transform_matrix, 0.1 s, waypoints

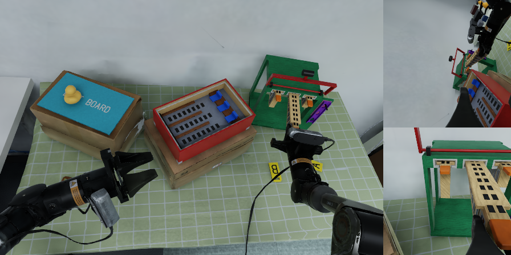R 411 -367 183, 96 -13 -25, -14 -99 0, 18. L 214 47 327, 39 -92 2, -34 -16 -93, 45. Camera 5 2 849, 51 -7 -86, 1 -100 9
right matrix: 0.252 -0.137 0.958 0.411 -0.033 -0.991 -0.132 -0.367 0.967 0.002 -0.254 0.183; gripper: 0.018
left matrix: -0.853 -0.342 0.394 0.214 -0.359 -0.164 -0.919 0.047 0.379 -0.925 0.017 0.327; gripper: 0.045

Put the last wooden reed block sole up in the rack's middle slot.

right matrix: 0.256 -0.140 0.957 0.471 -0.047 -0.990 -0.132 -0.376 0.966 -0.011 -0.260 0.183; gripper: 0.004
left matrix: -0.676 -0.477 0.562 0.243 -0.480 -0.294 -0.827 0.067 0.559 -0.828 -0.030 0.317; gripper: 0.046
